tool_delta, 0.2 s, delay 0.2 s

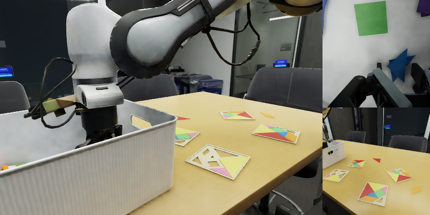R -135 254 389, 0 100 0, 30 0 96, 51. Camera 273, 0 26 97, 100 2 0

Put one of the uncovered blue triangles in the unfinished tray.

R502500499500500500496
